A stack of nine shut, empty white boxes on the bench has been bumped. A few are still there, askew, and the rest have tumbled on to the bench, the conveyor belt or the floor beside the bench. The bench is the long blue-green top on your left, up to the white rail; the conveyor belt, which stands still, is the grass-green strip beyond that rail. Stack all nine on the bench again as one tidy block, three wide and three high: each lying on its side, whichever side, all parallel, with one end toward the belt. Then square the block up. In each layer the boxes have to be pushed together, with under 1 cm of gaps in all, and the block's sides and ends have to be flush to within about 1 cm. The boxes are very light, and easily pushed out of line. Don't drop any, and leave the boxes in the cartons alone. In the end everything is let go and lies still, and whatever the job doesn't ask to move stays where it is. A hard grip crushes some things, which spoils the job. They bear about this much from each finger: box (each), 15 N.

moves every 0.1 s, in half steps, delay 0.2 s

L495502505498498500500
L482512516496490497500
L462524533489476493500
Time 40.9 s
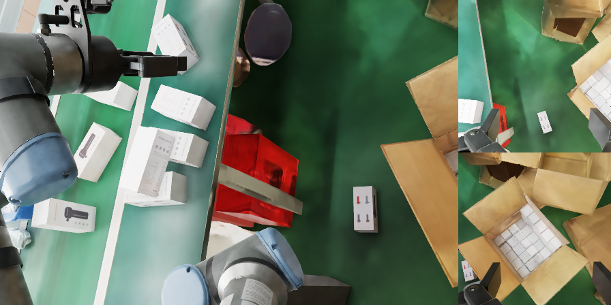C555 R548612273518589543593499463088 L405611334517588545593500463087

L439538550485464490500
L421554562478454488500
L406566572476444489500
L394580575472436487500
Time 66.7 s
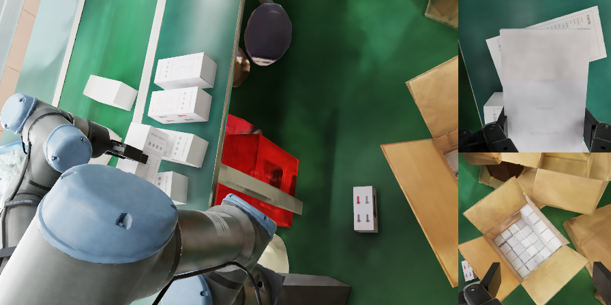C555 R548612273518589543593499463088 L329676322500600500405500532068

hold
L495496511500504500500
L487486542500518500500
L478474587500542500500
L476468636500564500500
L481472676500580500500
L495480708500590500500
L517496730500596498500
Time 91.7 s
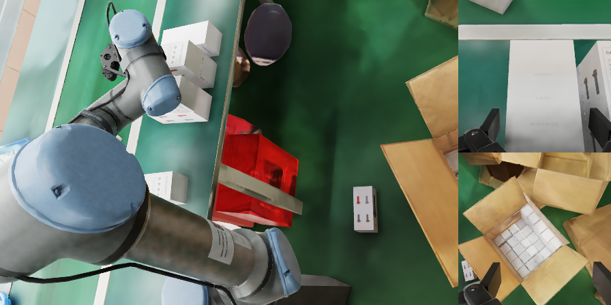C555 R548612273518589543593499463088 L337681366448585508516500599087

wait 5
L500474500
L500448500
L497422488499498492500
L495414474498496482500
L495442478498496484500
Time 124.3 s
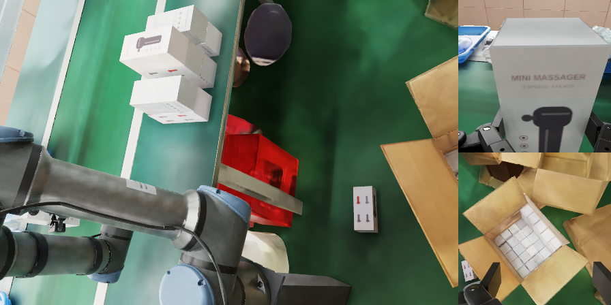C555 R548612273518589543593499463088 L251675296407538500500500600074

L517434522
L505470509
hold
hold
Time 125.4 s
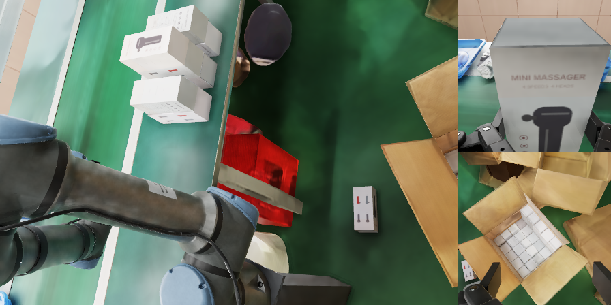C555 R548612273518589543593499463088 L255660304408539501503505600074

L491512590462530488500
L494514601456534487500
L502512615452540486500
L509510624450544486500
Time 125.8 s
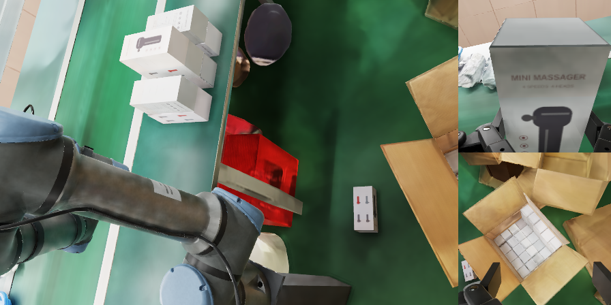C555 R548612273518589543593499463088 L253663318412547507521525595074

L518508631448550486500
L529508638444554489500
L539504640442558489500
L554502645440562489500
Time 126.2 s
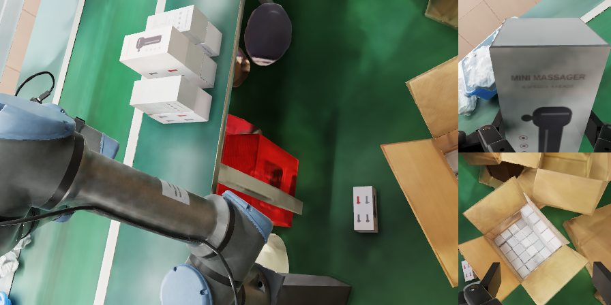C555 R548612273518589543593499463088 L254665341420558514549549572074

L566496643439564491500
L579492640439568491500
L591488634439570493500
L600484627441572493500
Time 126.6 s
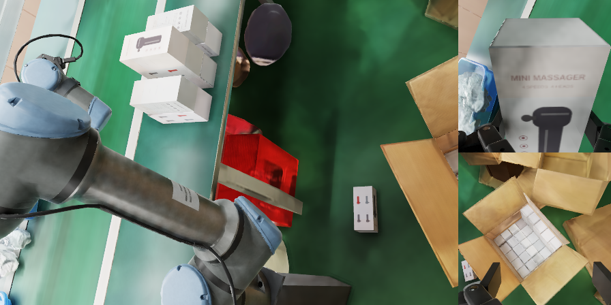C555 R548612273518589543593499463088 L263665365430569519571563531074

L611482622443572495500
L618476609445572497500
L627474600447572496500
L629470585447572496500
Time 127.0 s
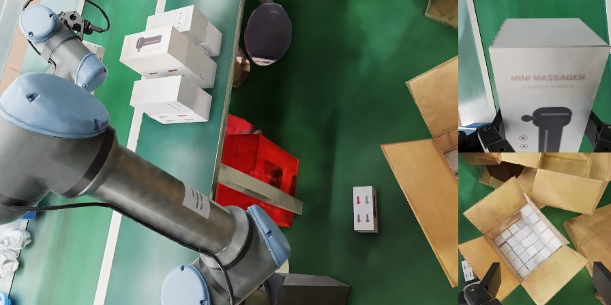C555 R548612273518589543593499463088 L283662391444580519573559465074

L632468573451572496500
L630468561453570498500
L627468549457566497500
L620468540462560499500
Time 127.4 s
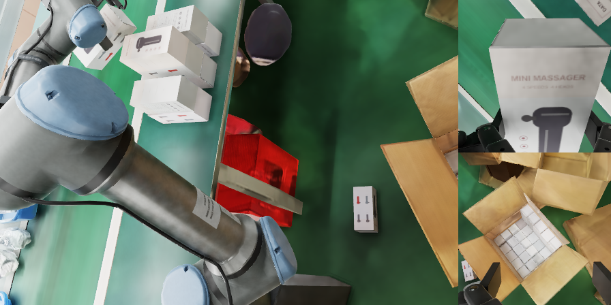C555 R548612273518589543593499463088 L307656406454587515547539420074

L610468531466556498500
L602472524469550498500
L590474515471546497500
L578478509478538499500
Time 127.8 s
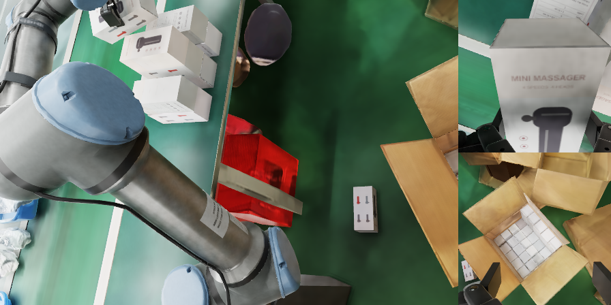C555 R548612273518589543593499463088 L328650413460591510512516402074

L563480507482530500500
L547486504488522499500
L529492503492514499500
L512498501496506498500
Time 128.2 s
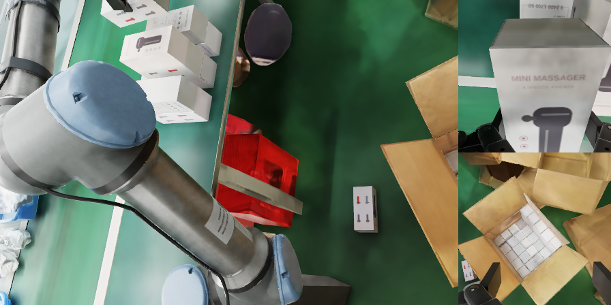C555 R548612273518589543593499463088 L342646415463593506489502401074

L504496500
hold
hold
hold
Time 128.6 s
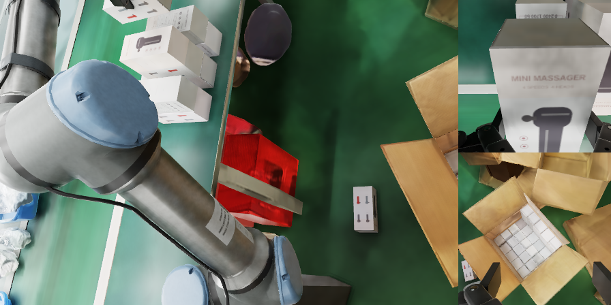C555 R548612273518589543593499463088 L344645415464593505485499401074

L500540502
L500612502
L502644500
L502594498
L502530498
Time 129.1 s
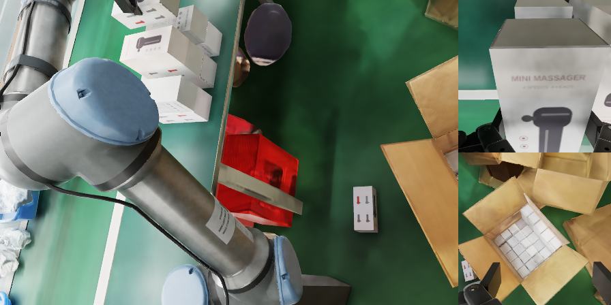C555 R548612273518589543593499463088 L344657415464593505485500401074

hold
hold
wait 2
L502500500500500500514
L502500500500500500514
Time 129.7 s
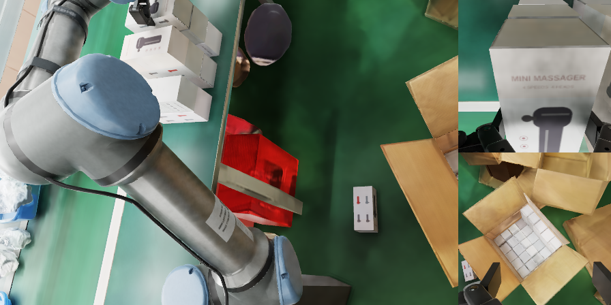C555 R548612273518589543593499463088 L344664415464593505485499401074

L500500500500500500513
hold
hold
hold
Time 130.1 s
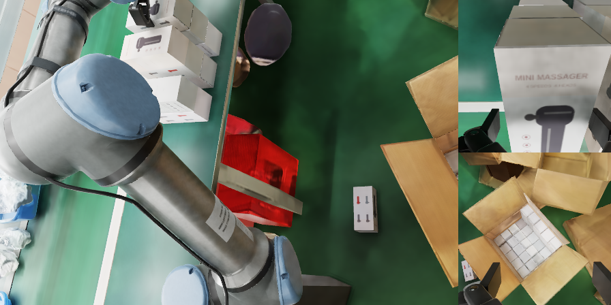C555 R548612273518589543593499463088 L344664415464593505485499401087

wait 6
L500476500
L500454500
L500420502
L500408502
L500434502
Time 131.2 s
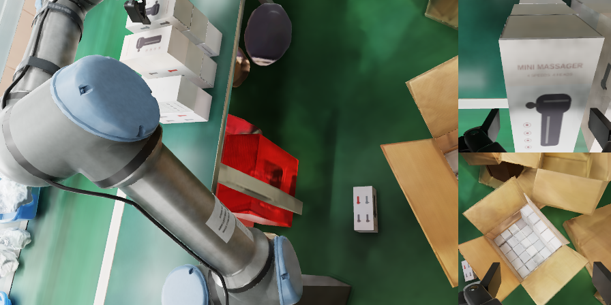C555 R548612273518589543593499463088 L344659415464593505485499401087

L500472500
hold
hold
hold
